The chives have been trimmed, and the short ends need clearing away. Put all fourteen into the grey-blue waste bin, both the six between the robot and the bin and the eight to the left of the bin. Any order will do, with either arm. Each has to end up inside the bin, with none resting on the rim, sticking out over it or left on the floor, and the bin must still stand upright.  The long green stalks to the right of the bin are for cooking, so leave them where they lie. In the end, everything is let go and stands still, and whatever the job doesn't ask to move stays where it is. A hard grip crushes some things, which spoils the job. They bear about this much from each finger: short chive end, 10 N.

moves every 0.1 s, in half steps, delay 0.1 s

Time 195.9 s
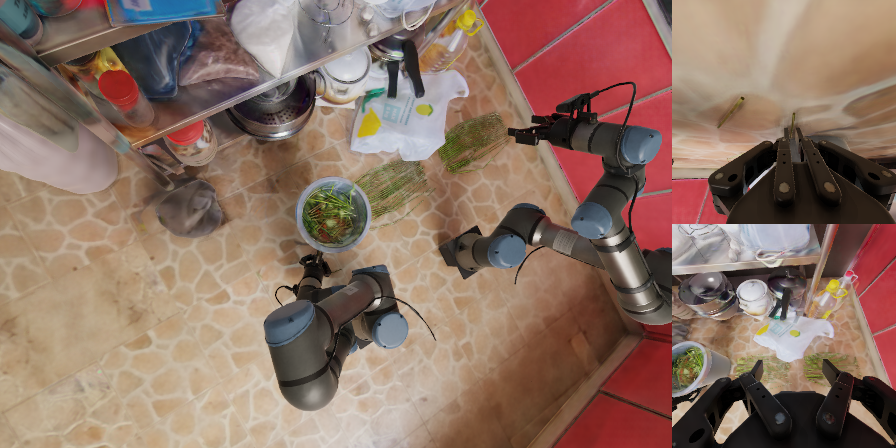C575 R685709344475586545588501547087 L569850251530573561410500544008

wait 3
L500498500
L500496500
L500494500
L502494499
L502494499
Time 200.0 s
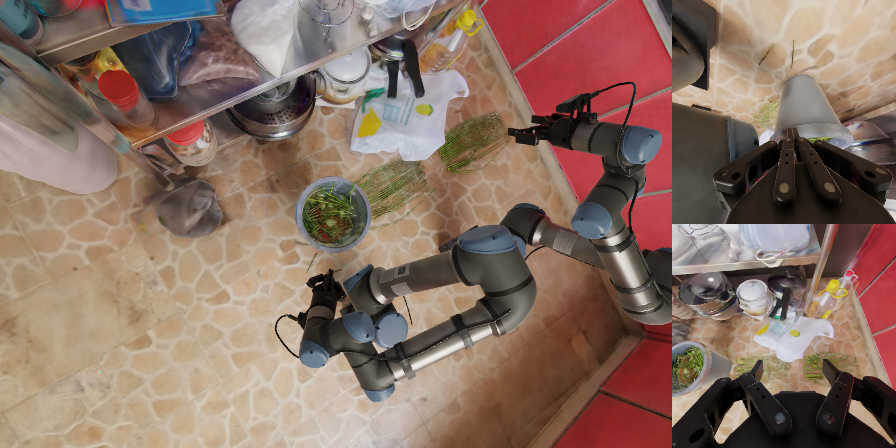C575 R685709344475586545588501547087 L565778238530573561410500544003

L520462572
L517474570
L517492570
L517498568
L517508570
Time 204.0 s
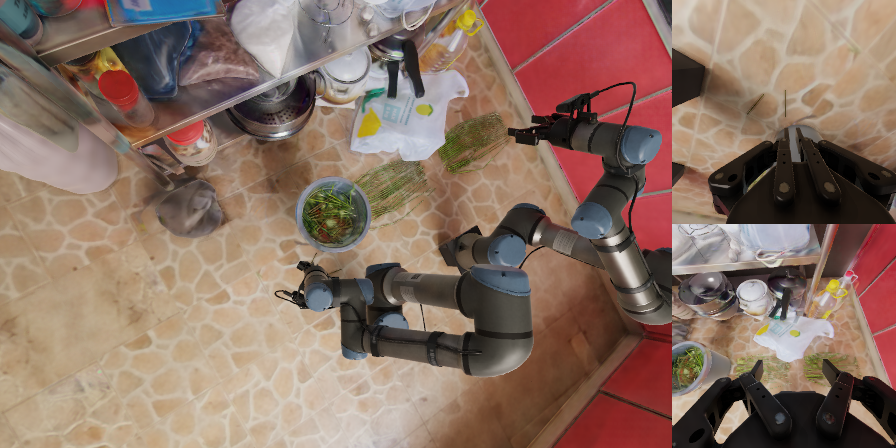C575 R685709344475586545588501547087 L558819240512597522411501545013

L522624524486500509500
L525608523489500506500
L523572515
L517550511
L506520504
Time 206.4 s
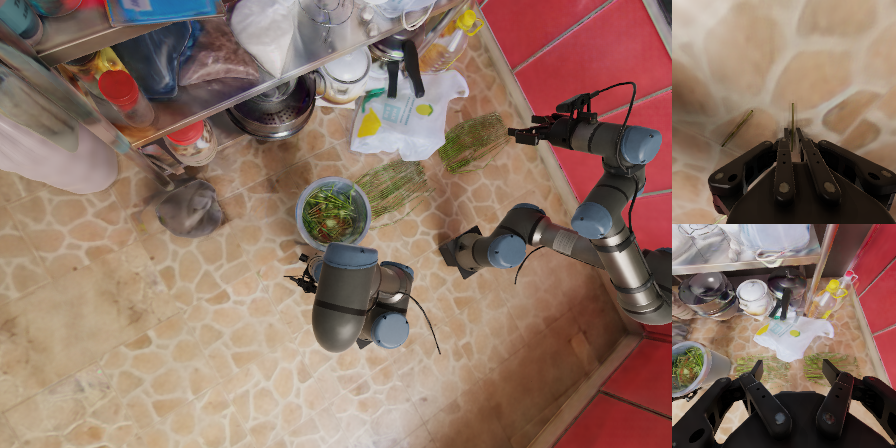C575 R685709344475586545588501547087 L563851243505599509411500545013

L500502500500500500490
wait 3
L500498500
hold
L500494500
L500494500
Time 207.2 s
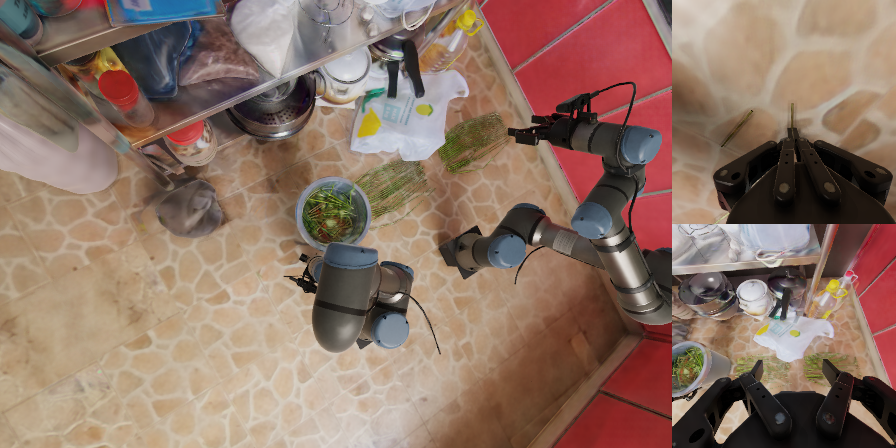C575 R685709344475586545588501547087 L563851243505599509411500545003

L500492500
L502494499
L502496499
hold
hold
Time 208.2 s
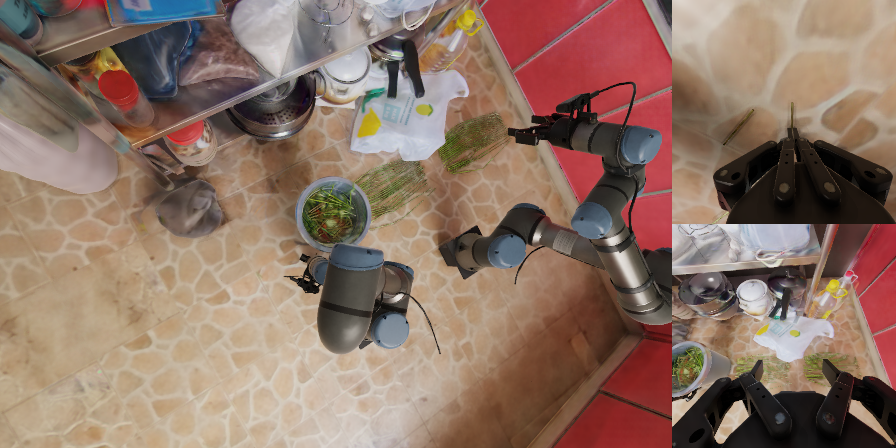C575 R685709344475586545588501547087 L563850243505599509411500545003

L500500500500500500511
hold
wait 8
L498500501
L498502501
L498506501
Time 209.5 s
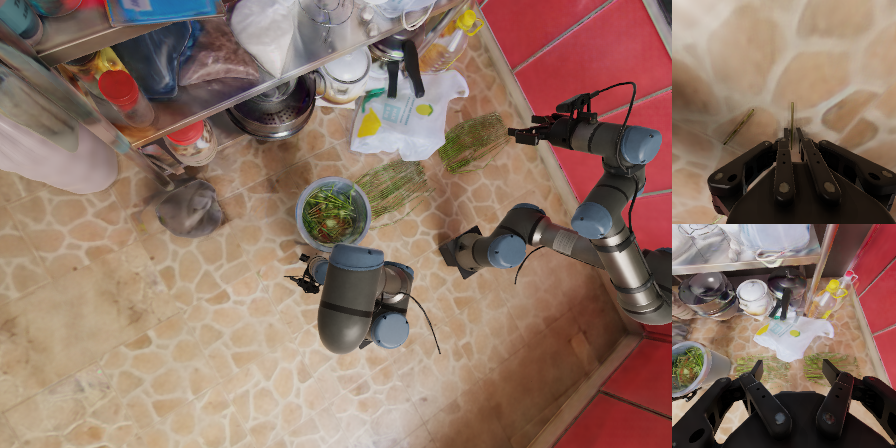C575 R685709344475586545588501547087 L563850243505599509411500545014

L498508501
L498508501
L498506501
L500504500
hold
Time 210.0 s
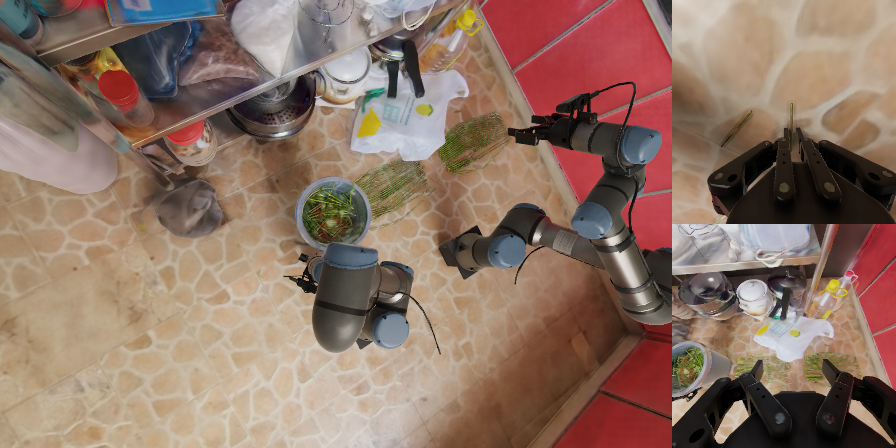C575 R685709344475586545588501547087 L562851243505599509411500545014

hold
hold
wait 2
L500500500500500500489
L500500500500500500489
L500500500500500500490
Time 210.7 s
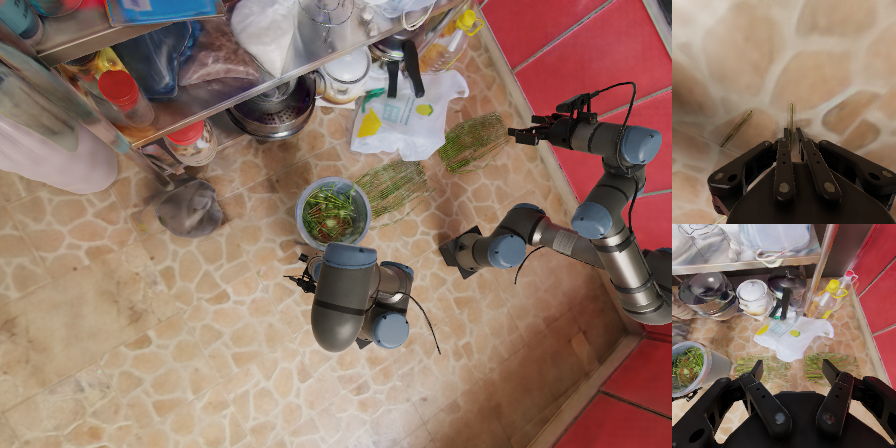C575 R685709344475586545588501547087 L562851243505599509411500545003

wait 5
L500498500
hold
L500494500
L500494500
L500492500
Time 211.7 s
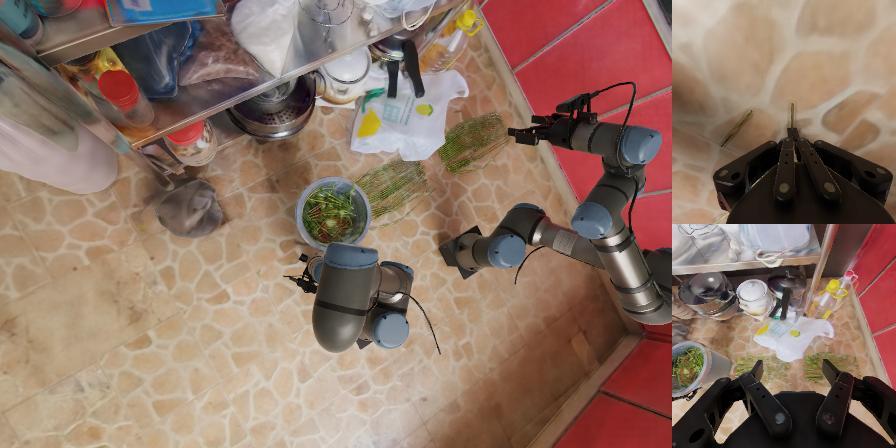C575 R685709344475586545588501547087 L562850243505599509411500545003

L500494500
L500494500
hold
hold
hold
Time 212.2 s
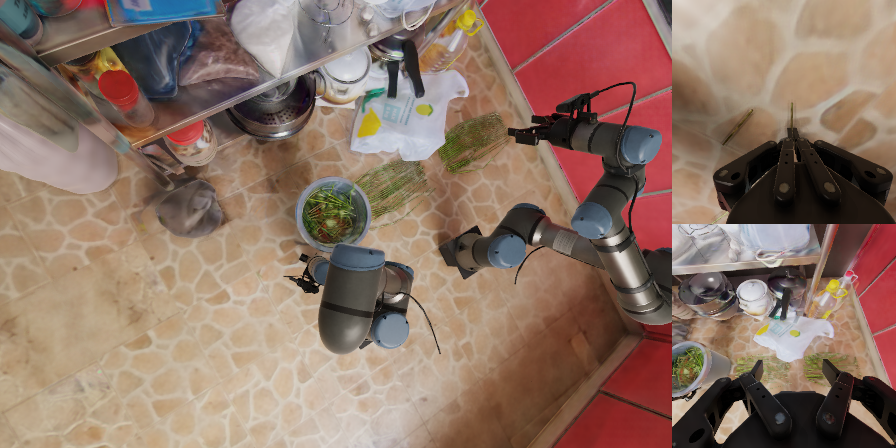C575 R685709344475586545588501547087 L562850243505599509411500545003

hold
L500500500500500500514
L500500500500500500511
L500500500500500500511
hold
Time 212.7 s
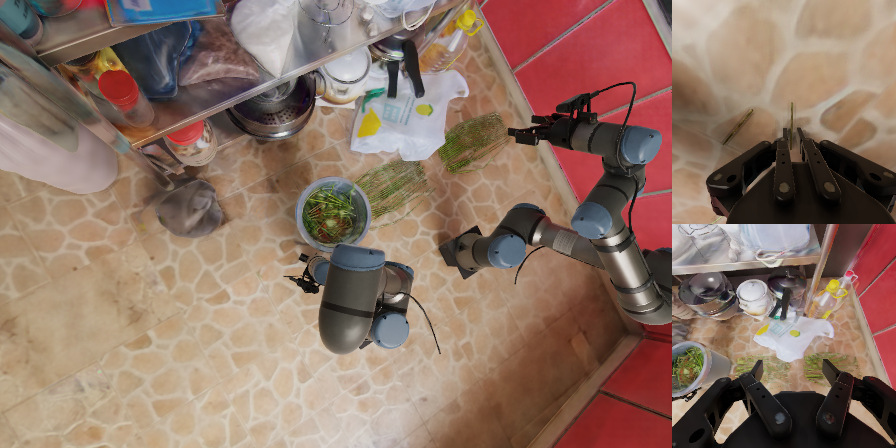C575 R685709344475586545588501547087 L562850243505599509411500545015

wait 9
L500504500
L501506502
L501508502
L498508501
L498506501
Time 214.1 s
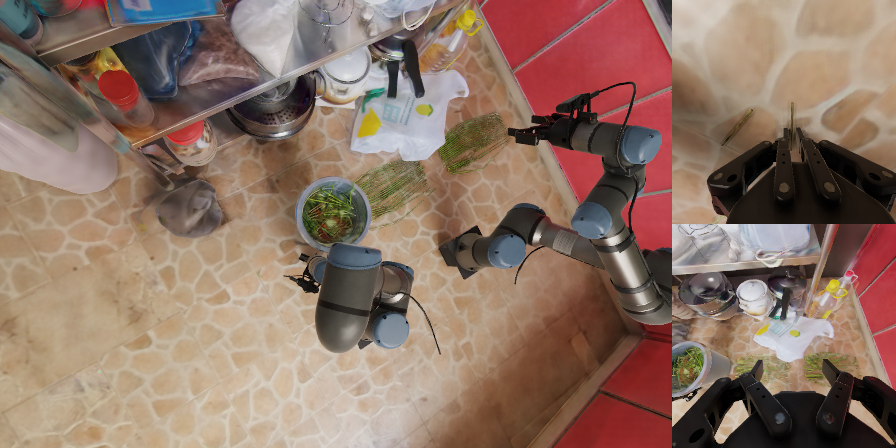C575 R685709344475586545588501547087 L562850243505599509411500545015

L498504501
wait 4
L500498500
L500496500
hold
L502500499
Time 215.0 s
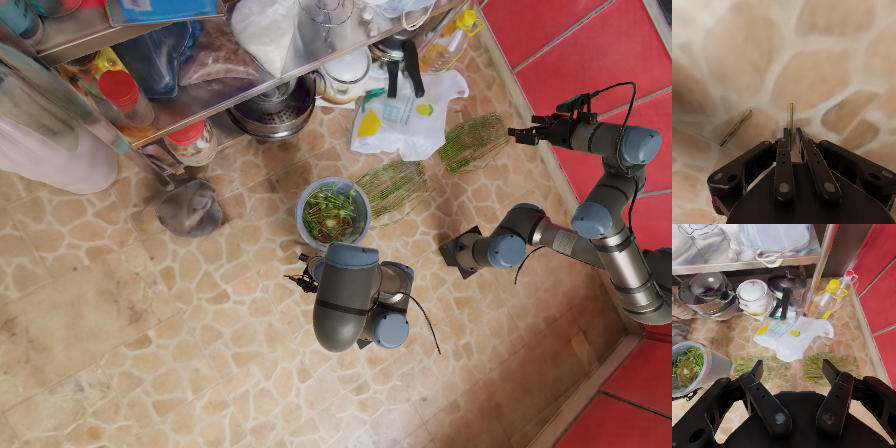C575 R685709344475586545588501547087 L562851244505599509411500545015

L502502499
L502504499
hold
hold
hold
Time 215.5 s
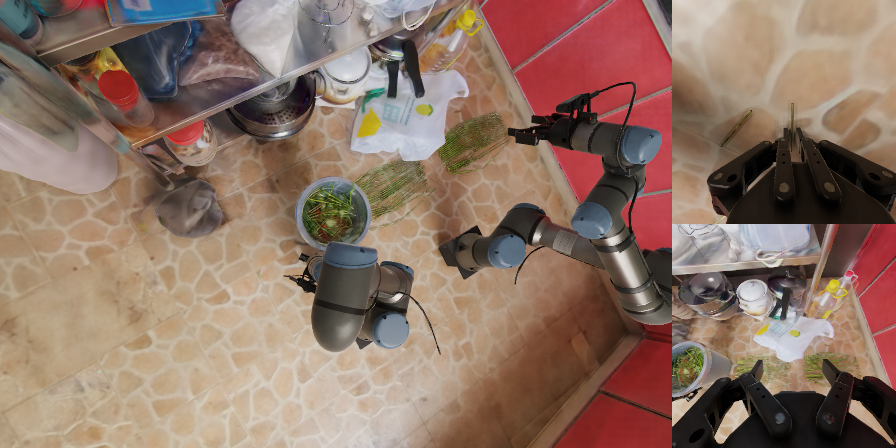C575 R685709344475586545588501547087 L562851243505599509411500545015

hold
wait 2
L500500500500500500488
L500500500500500500488
L500500500500500500489
hold
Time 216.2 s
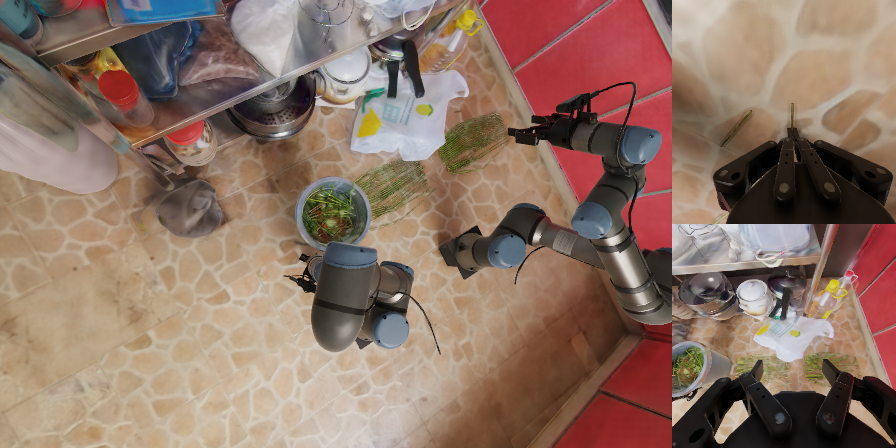C575 R685709344475586545588501547087 L562851243505599509411500545003

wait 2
L500498500
hold
L500494500
L500494500
L500492500
L502494499
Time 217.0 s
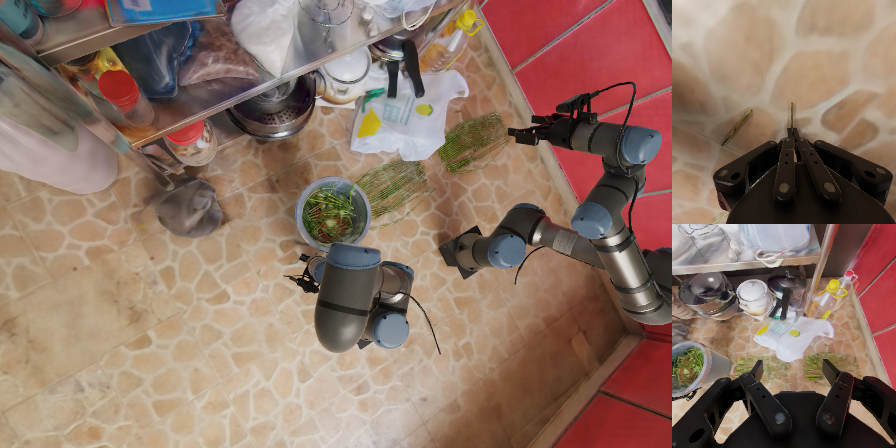C575 R685709344475586545588501547087 L562850244505599509411500545003

L500494500
hold
hold
hold
hold
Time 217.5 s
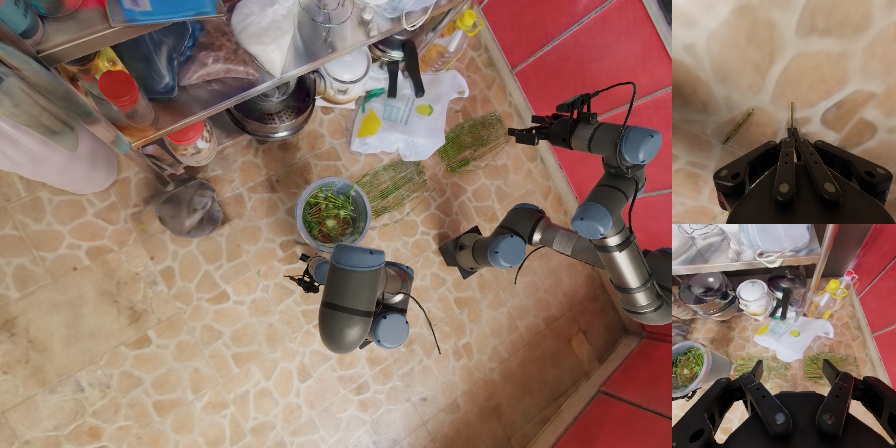C575 R685709344475586545588501547087 L562850243505599509411500545003

hold
hold
L500500500500500500515
L500500500500500500515
L500500500500500500515
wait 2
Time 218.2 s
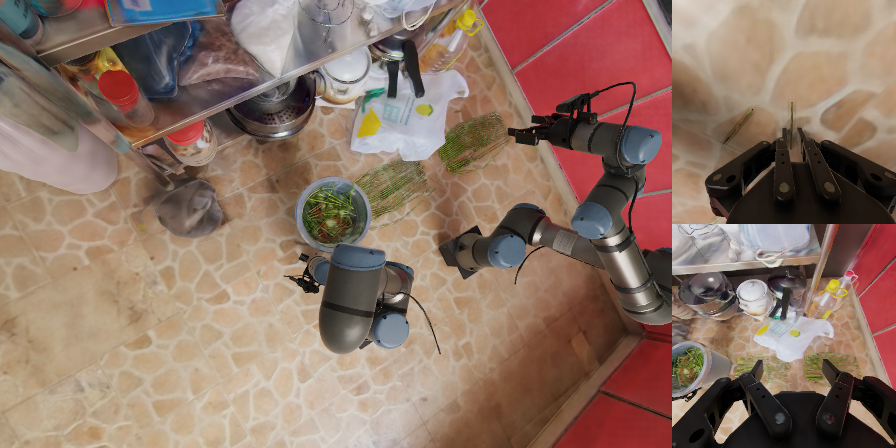C575 R685709344475586545588501547087 L562850243505599509411500545018

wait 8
L500502500
L499504498
L499508498
L500508500
L500506500
L500504500
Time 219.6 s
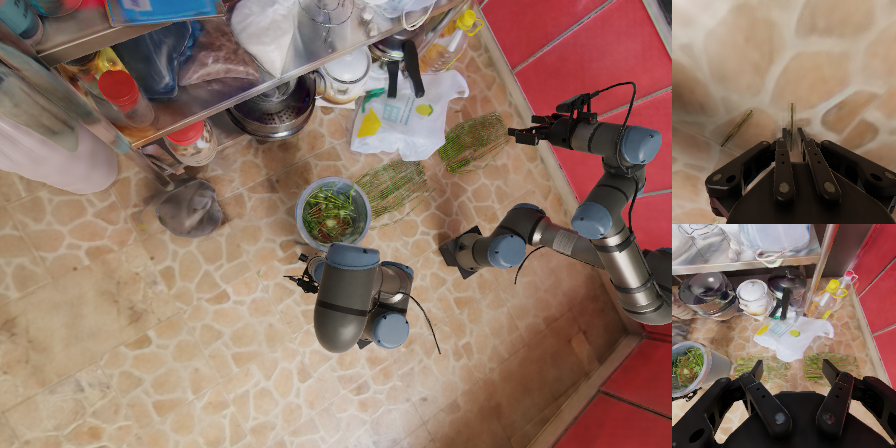C575 R685709344475586545588501547087 L562851243505599509411500545018

hold
hold
hold
hold
L500498500500500500494
L500498500500500500494
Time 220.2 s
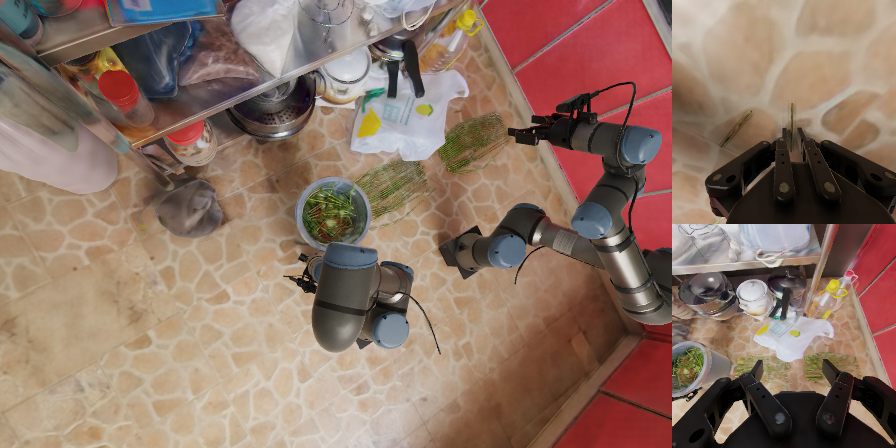C575 R685709344475586545588501547087 L562851243505599509411500545018

L500498500500500500494
hold
L500502500
hold
hold
hold
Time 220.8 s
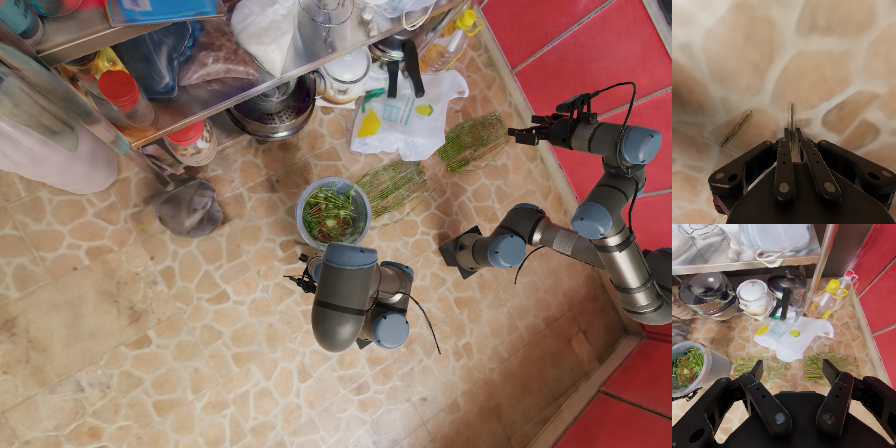C575 R685709344475586545588501547087 L562851243505599509411500545012

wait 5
L500498500
hold
hold
L502502499
hold
L502502499
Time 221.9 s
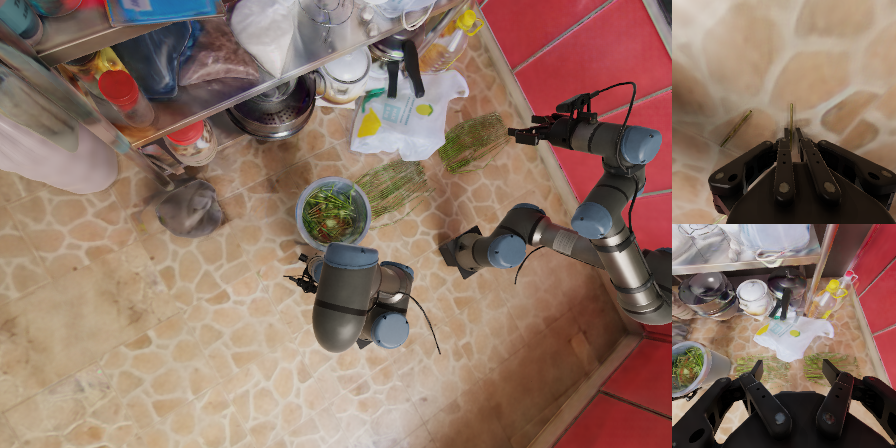C575 R685709344475586545588501547087 L562851243505599509411500545012

L500502500
hold
hold
L500500500
L500500500
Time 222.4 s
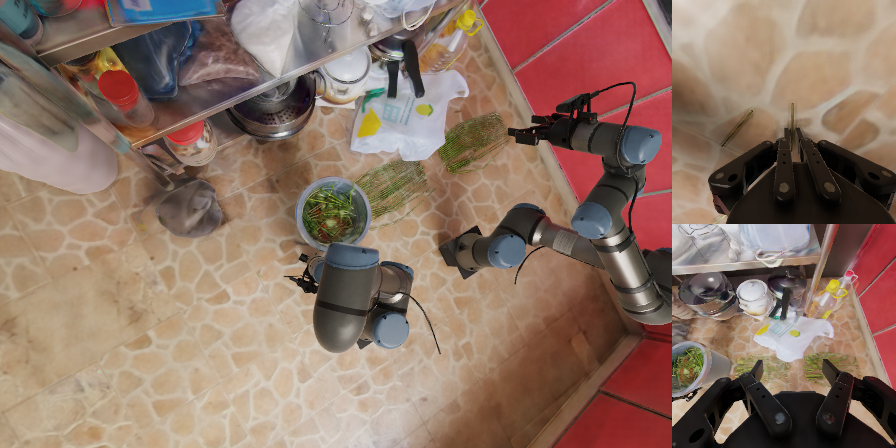C575 R685709344475586545588501547087 L562851243505599509411500545012

hold
hold
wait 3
L498502501
hold
hold
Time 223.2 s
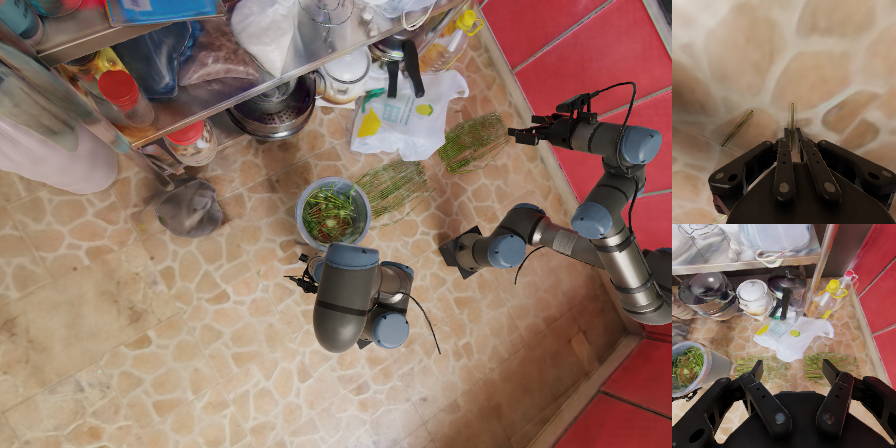C575 R685709344475586545588501547087 L562851243505599509411500545012

L500502500
hold
hold
hold
hold
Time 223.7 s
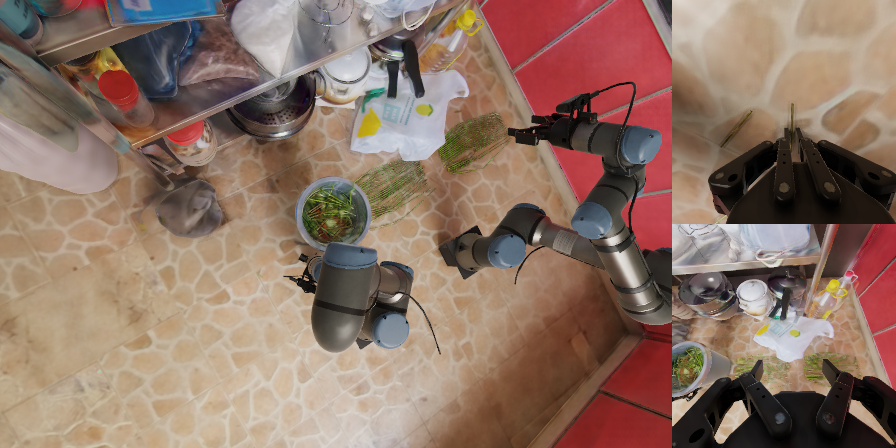C575 R685709344475586545588501547087 L562851243505599509411500545012

hold
L500500500500500500490
L500500500500500500490
L500500500500500500491
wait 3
L500498500
hold
L500494500
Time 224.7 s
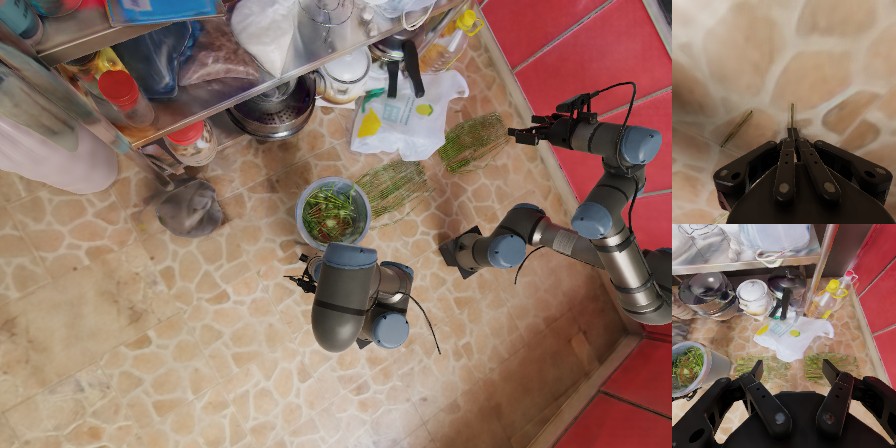C575 R685709344475586545588501547087 L562851243505599509411500545003

L500494500
L500492500
L500494500
L500496500
hold
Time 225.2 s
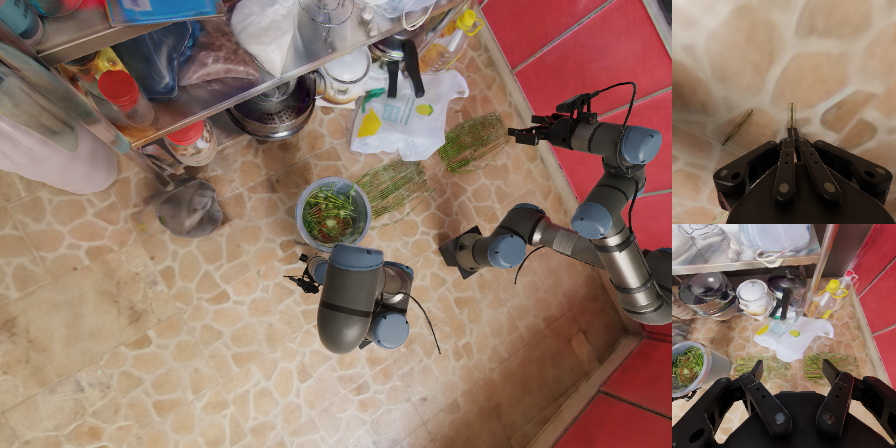C575 R685709344475586545588501547087 L562850243505599509411500545003

hold
hold
L500498500500500500517
L500498500500500500517
L500498500500500500517
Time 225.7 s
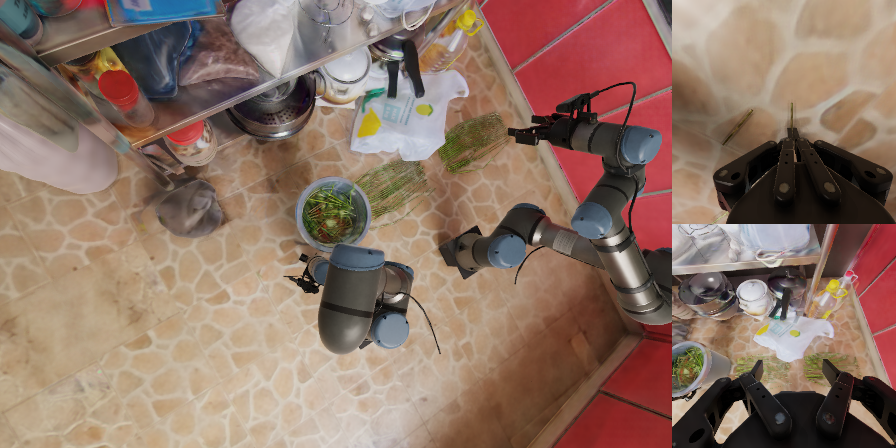C575 R685709344475586545588501547087 L562850243505599509411500545010

hold
L500502500
L500504500
L500508500
L500508500
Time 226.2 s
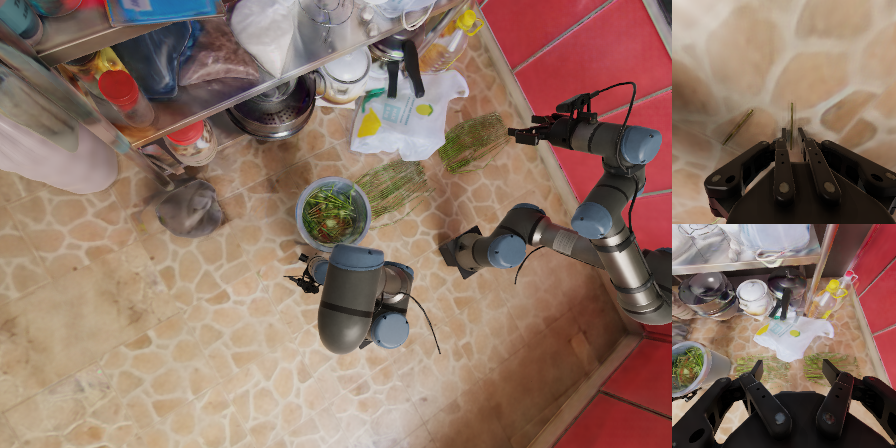C575 R685709344475586545588501547087 L562850243505599509411500545020

L500506500
L498504501
hold
hold
hold
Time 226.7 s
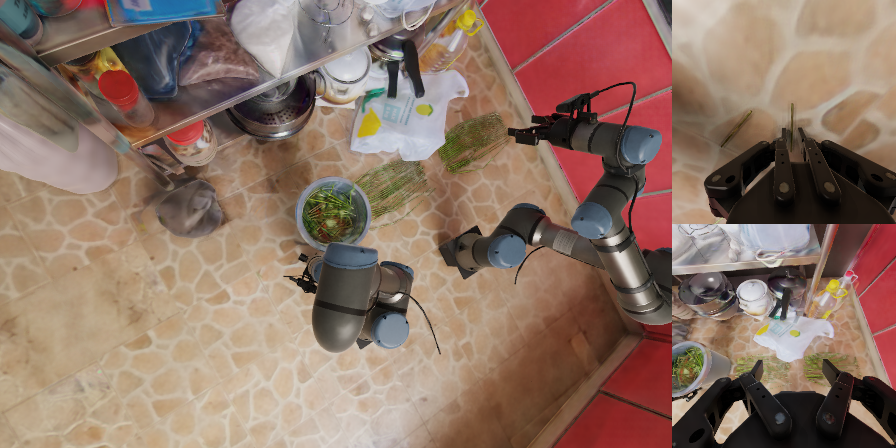C575 R685709344475586545588501547087 L562851243505599509411500545020

hold
L500498500500500500489
L500496500500500500489
L500498500500500500489
hold
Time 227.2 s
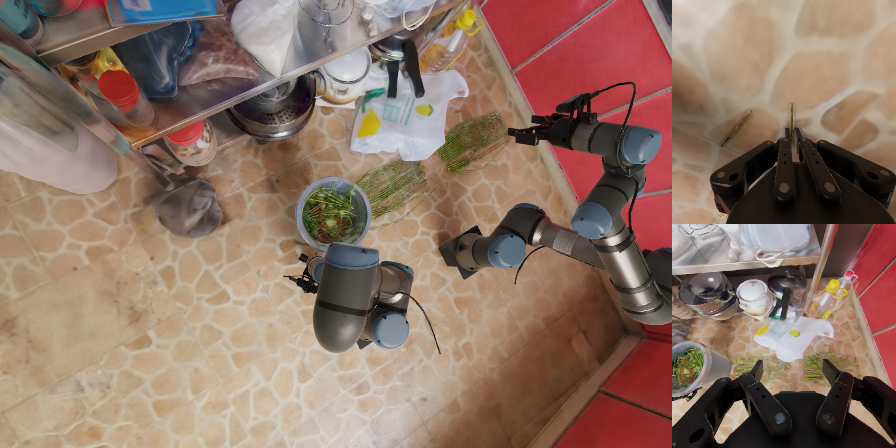C575 R685709344475586545588501547087 L562851243505599509411500545009

L502502499
L502502499
hold
L500502500
hold
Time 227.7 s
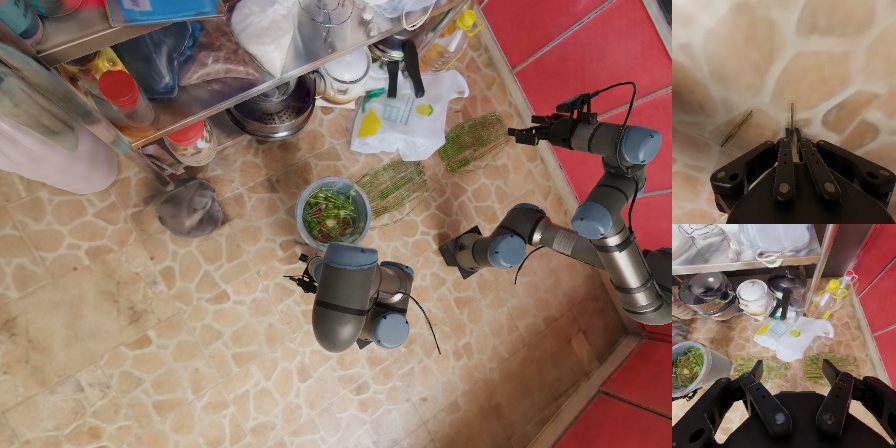C575 R685709344475586545588501547087 L562851243505599509411500545009

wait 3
L500498500500500500506
L500496500500500500506
L500498500500500500506
hold
L502502499
hold
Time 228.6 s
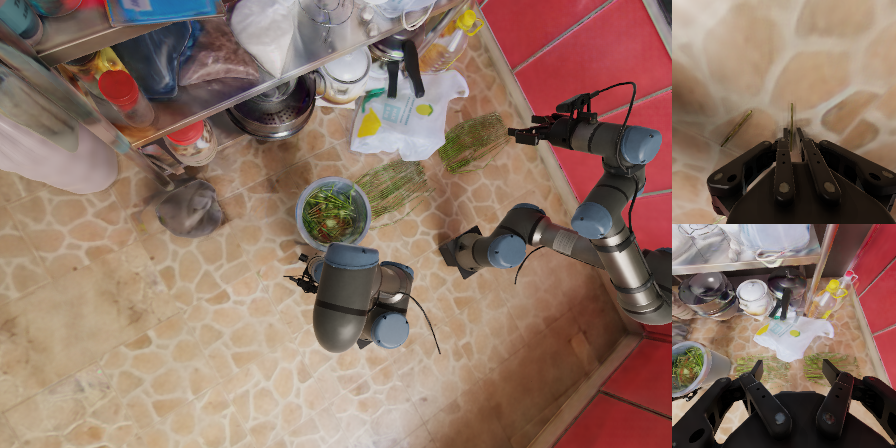C575 R685709344475586545588501547087 L562851243505599509411500545015

L502502499
hold
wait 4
L500500500500500500509
L500498500500500500509
L500498500500500500508
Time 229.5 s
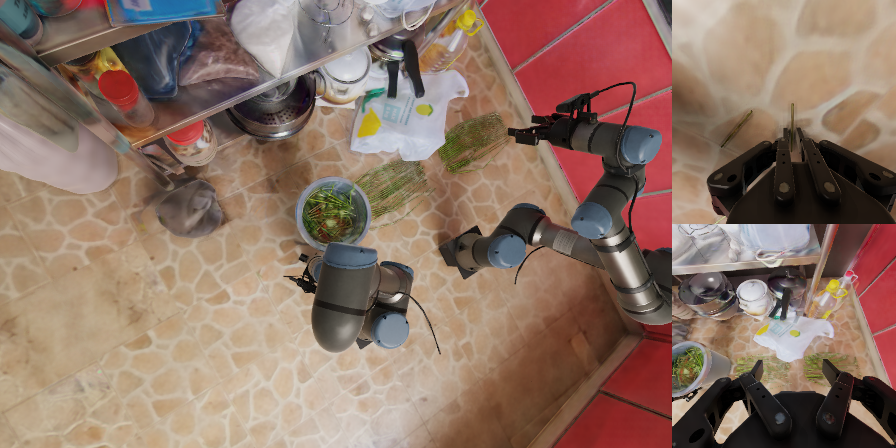C575 R685709344475586545588501547087 L562851243505599509411500545023

L500500500
hold
hold
L500502500
hold
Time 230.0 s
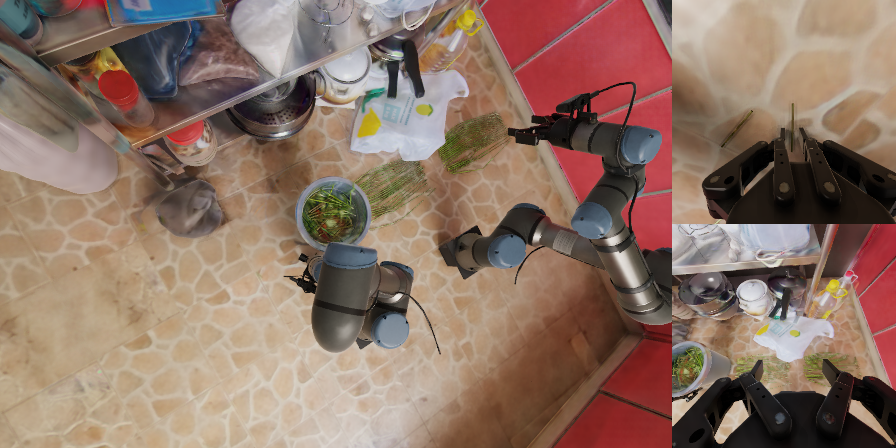C575 R685709344475586545588501547087 L563851243505599509411500545023

hold
hold
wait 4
L500500500500500500493
L500500500500500500493
L500500500500500500493
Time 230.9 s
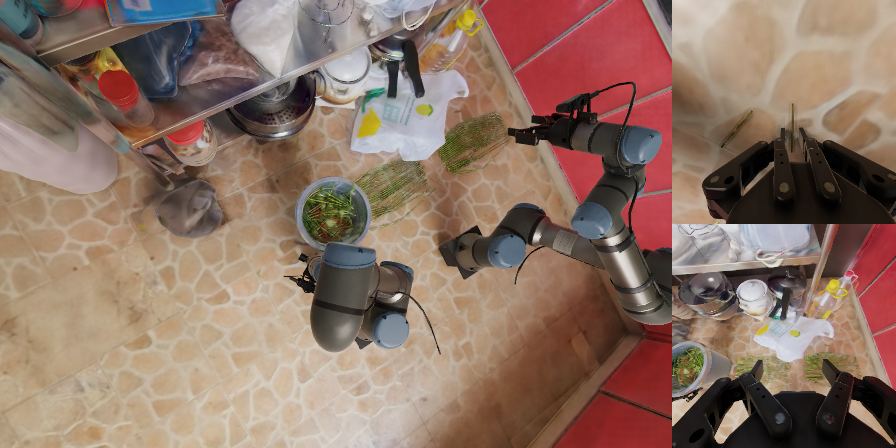C575 R685709344475586545588501547087 L562851243505599509411500545017

hold
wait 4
L500500500500500500493
L500500500500500500493
L500500500500500500493
hold
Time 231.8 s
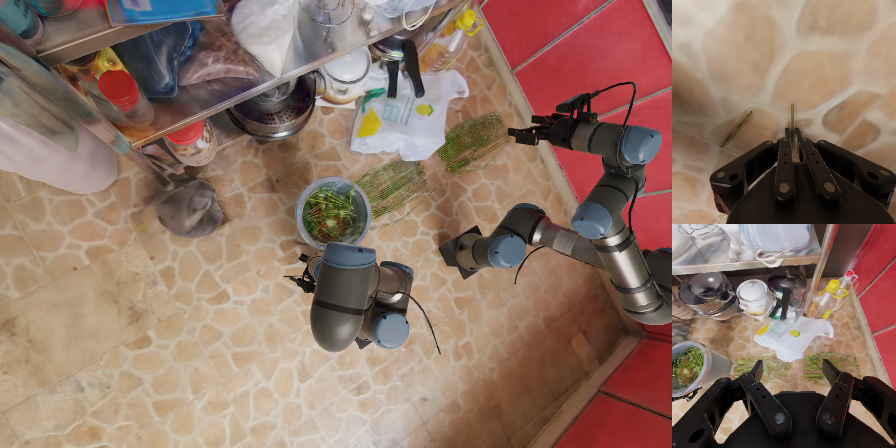C575 R685709344475586545588501547087 L562851243505599509411500545009

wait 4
L500500500500500500493
L500500500500500500493
L500500500500500500494
hold
hold
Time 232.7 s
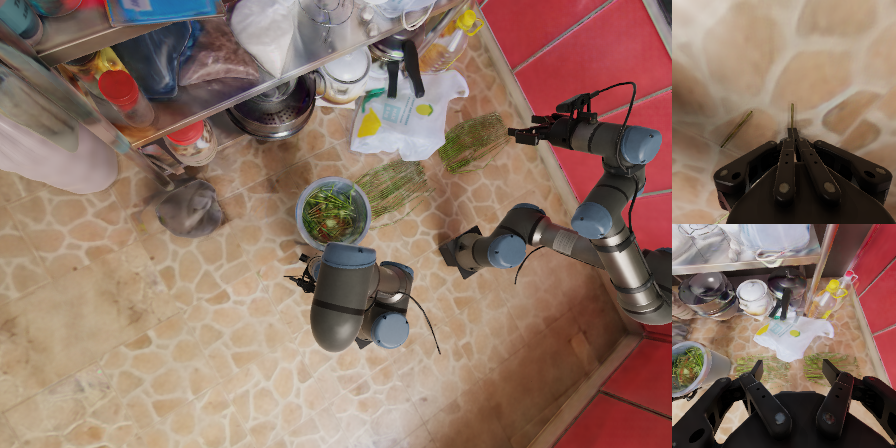C575 R685709344475586545588501547087 L563851243505599509411500545003

L500498500
L500494500
L500492500
L500492500
L500494500
L500496500
hold
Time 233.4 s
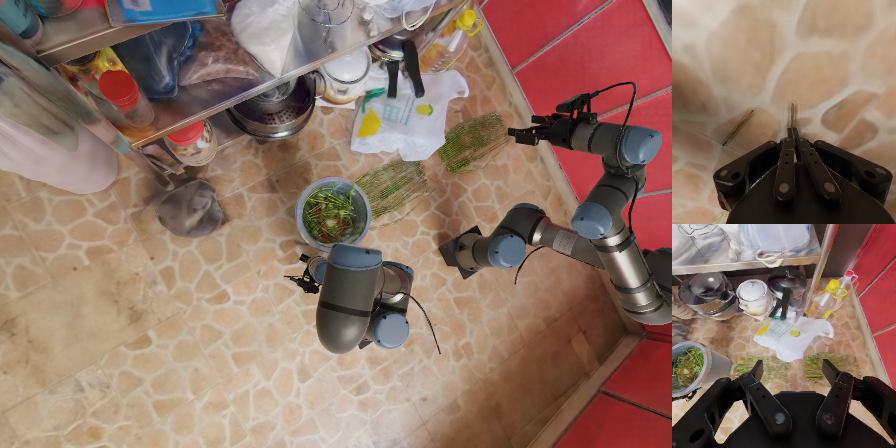C575 R685709344475586545588501547087 L562850243505599509411500545003

hold
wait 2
L498490501
L497482499
L482464485
L470452471
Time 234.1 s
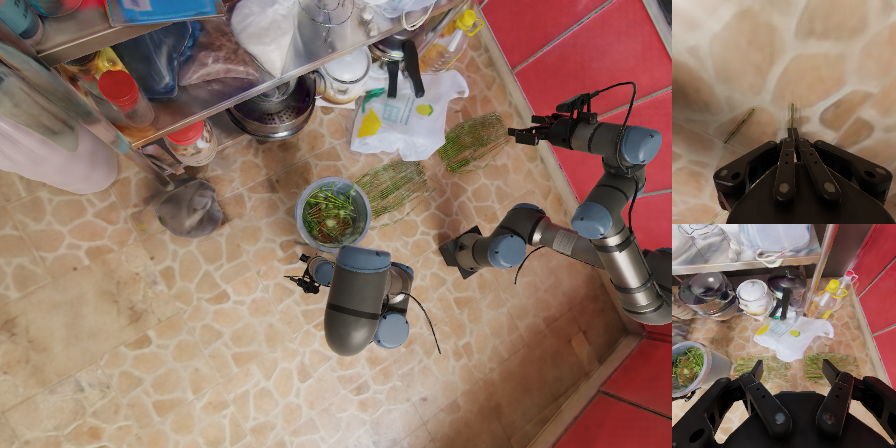C575 R685709344475586545588501547087 L562848243505599509411500545003

L459450464
L462458467
L480460480
L496454489
L512420491
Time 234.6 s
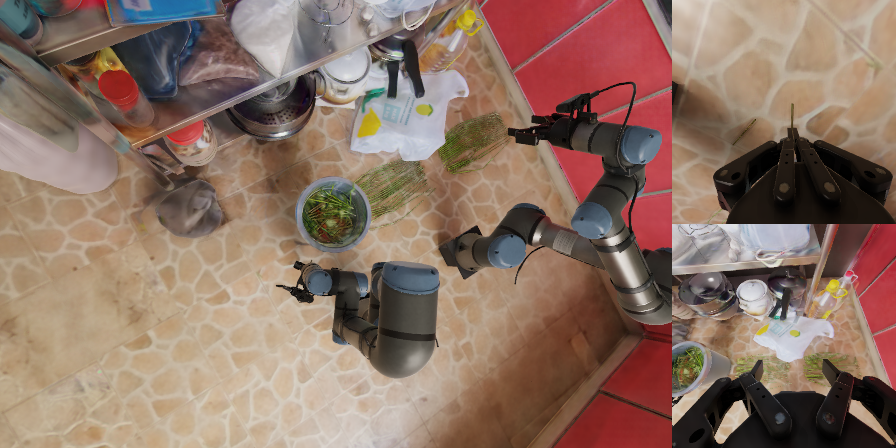C575 R685709344475586545588501547087 L556836237505599509411500545003

L518390485
L523360481
L524356478
L528352483
L529352487
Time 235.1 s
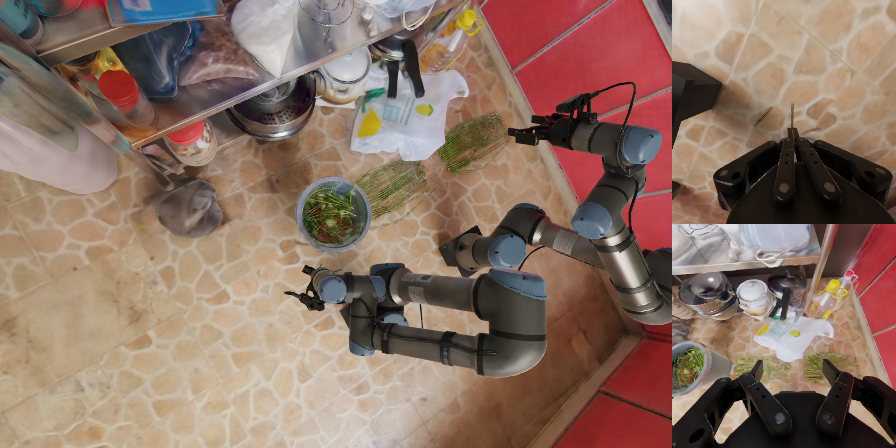C575 R685709344475586545588501547087 L561811233505599509411500545003

L534356505
L534356517
L535372549
L536384570
L533424601
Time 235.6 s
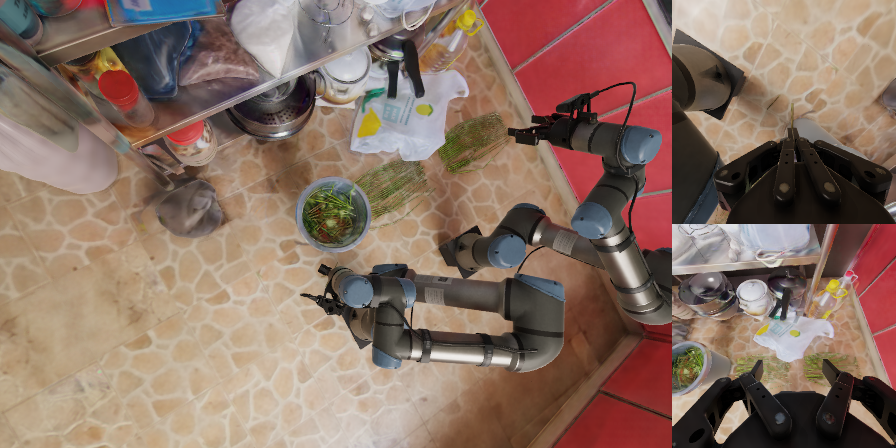C575 R685709344475586545588501547087 L568780237504600509411500545003

L529450615
L526496633
L524514640
L522542641
L519552638
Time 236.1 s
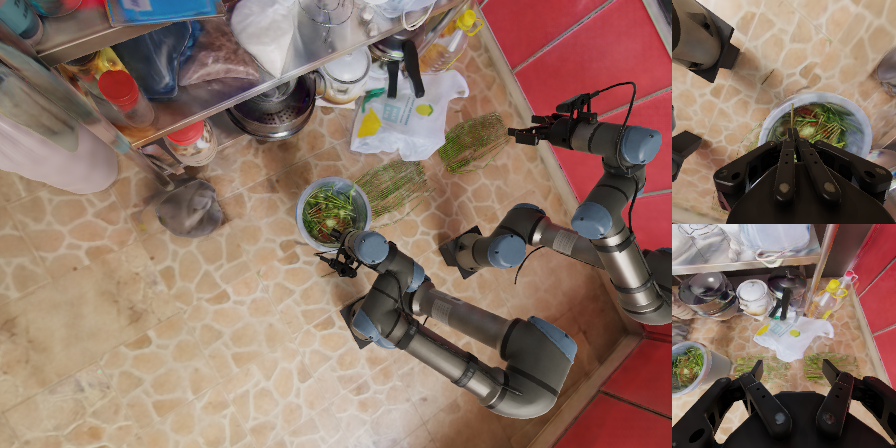C575 R685709344475586545588501547087 L575775268504599509411500545003

L518560617
L516556601
L511542564
L508530544
L502512518
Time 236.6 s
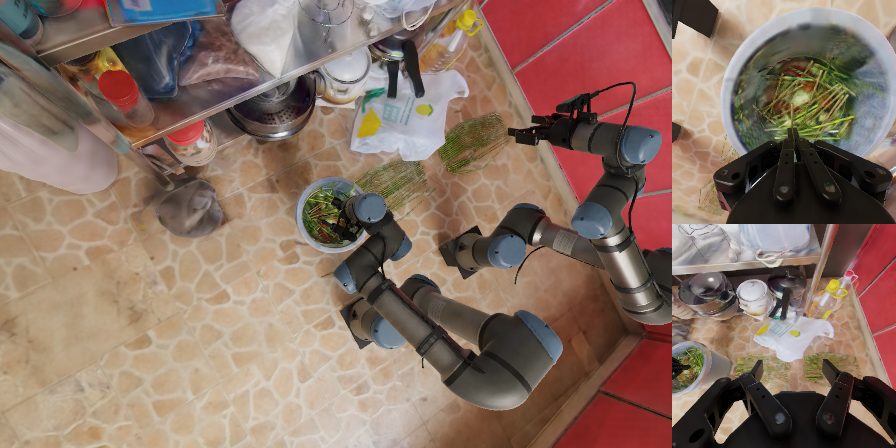C575 R685709344475586545588501547087 L578786287505599509411500545003

L502504510
hold
hold
hold
L500500500500500500514
L500500500500500500510
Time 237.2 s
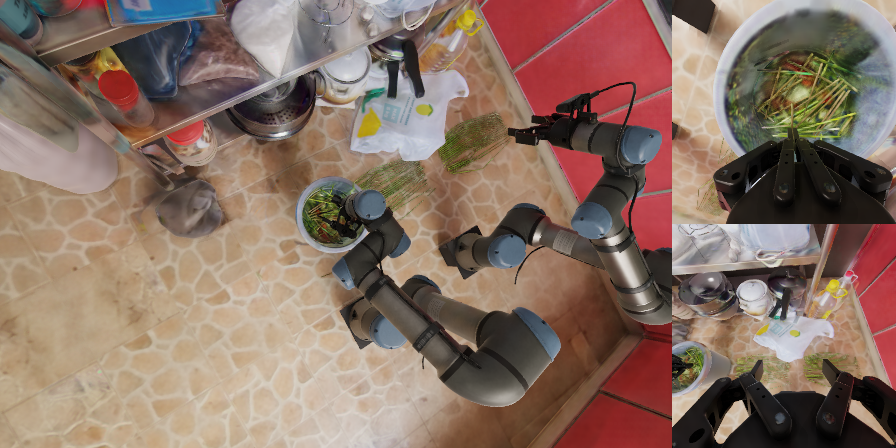C575 R685709344475586545588501547087 L578787289505599509411500545003

L500500500500500500509
hold
hold
hold
hold
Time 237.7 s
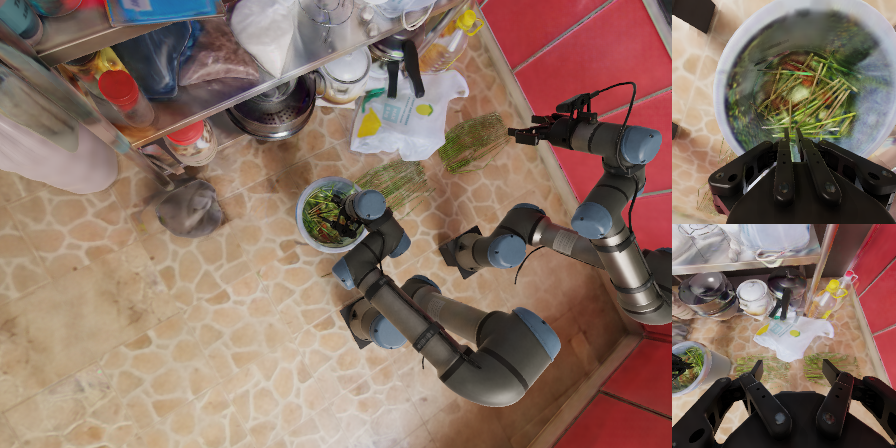C575 R685709344475586545588501547087 L578787289505599509411500545012

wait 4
L502492482
L503484467
L507466427501504497500
L512454400504510494500
L516448370507518491500
L517452366510524488500
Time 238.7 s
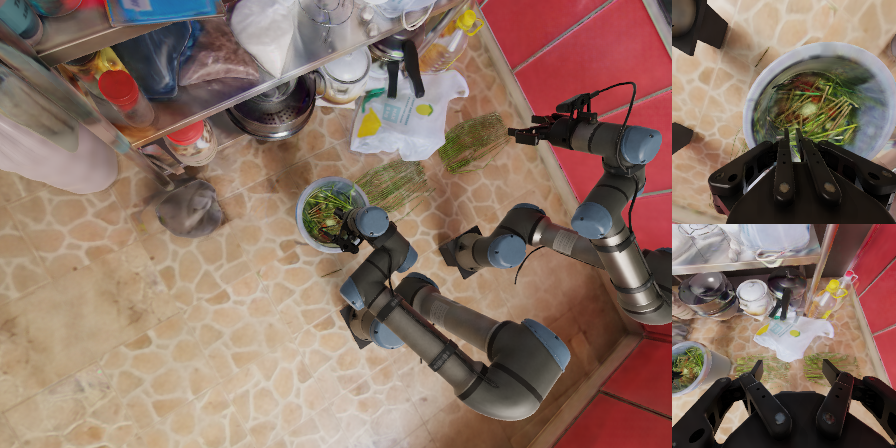C575 R685709344475586545588501547087 L580779272508599510413502550012

L514472371512528487500
L514488382514530486500
L511522396514530486500
L508542405513530484500
L502584418515532484500
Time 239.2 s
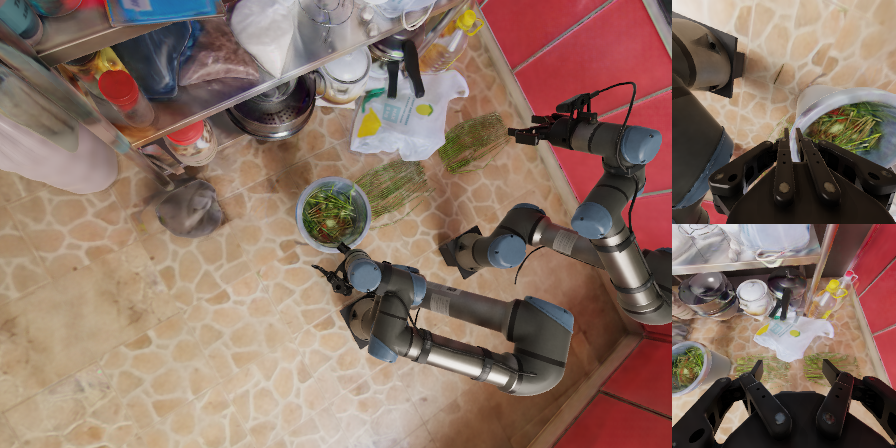C575 R685709344475586545588501547087 L583778248521596516426505567012

L500608423517534483500
L496634442517534483500
L494638453517534481500
L493646470515534482500
L495646476515534482500
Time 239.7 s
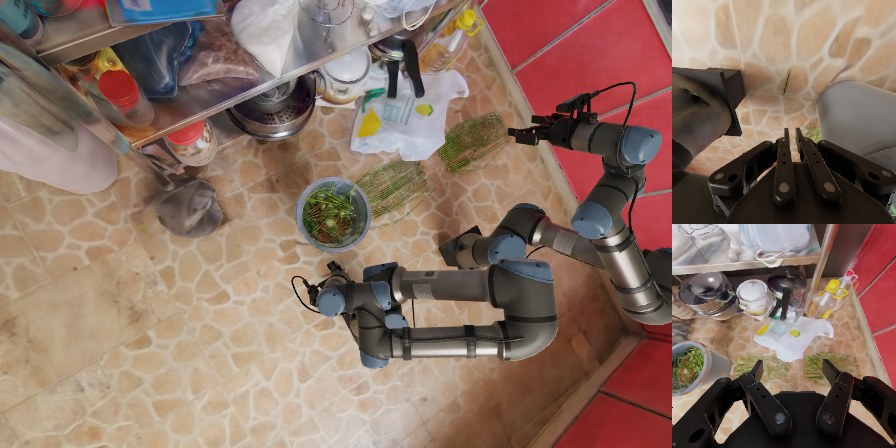C575 R685709344475586545588501547087 L582807233540589520449504586012

L495648487513530484500
L497646491513526484500
L496632495510518488500
L497614497507514491500
L497578499503506497500
